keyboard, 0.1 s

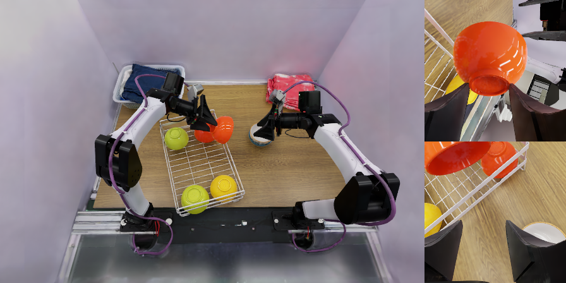R 181 643 425, -89 37 26, 36 22 91, 56. L -2 630 431, 88 48 1, 48 -87 -10, 52. Camera 855, 0 87 49, 100 0 0

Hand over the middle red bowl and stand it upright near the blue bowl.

R> a1 r3 s2 i1 q1 j2 L> d4 r1 w4 k1 q1 l3 x12
